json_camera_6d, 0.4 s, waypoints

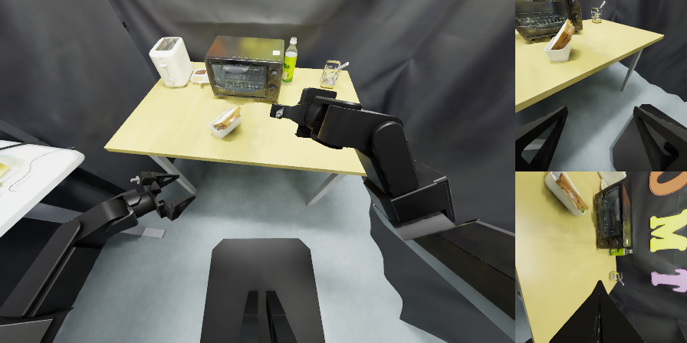R 112 -170 392, -19 -53 83, 14 -85 -51, 0. L -239 51 465, 65 -34 68, 70 62 -36, 99. Base. Camera 500, 0 -50 -87
{"right": {"position": [0.112, -0.170, 0.392], "rotation": [-0.972, -0.020, -0.236, 0.141, -0.849, -0.510], "gripper": 0.000}, "left": {"position": [-0.239, 0.051, 0.465], "rotation": [0.302, -0.710, -0.636, 0.701, 0.617, -0.357], "gripper": 0.099}, "base": [0.000, 0.000, 0.000]}

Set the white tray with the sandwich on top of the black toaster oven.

{"right": {"position": [0.112, -0.170, 0.393], "rotation": [-0.971, -0.034, -0.235, 0.151, -0.852, -0.501], "gripper": 0.000}, "left": {"position": [-0.239, 0.050, 0.465], "rotation": [0.306, -0.704, -0.641, 0.698, 0.623, -0.352], "gripper": 0.099}, "base": [0.019, -0.006, 0.012]}
